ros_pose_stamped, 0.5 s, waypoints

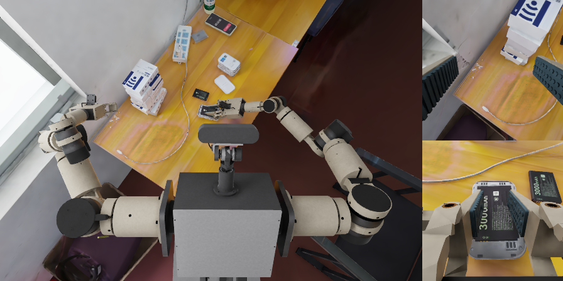R 495 42 50, 20 78 -60, 97 -24 1, 27. L 410 447 291, 57 1 -82, 2 -100 1, 76. Camera -20 50 1215, 30 -1 -95, 0 -100 1
right_pose: {position: {x: 0.4948, y: 0.0422, z: 0.0504}, orientation: {x: -0.703, y: -0.551, z: -0.357, w: 0.274}}
right_gripper: {position: 0.0266}
left_pose: {position: {x: 0.4101, y: 0.4466, z: 0.2911}, orientation: {x: -0.954, y: -0.012, z: -0.298, w: 0.000}}
left_gripper: {position: 0.0756}

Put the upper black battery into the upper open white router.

right_pose: {position: {x: 0.4947, y: 0.0420, z: 0.0462}, orientation: {x: -0.703, y: -0.550, z: -0.357, w: 0.274}}
right_gripper: {position: 0.0263}
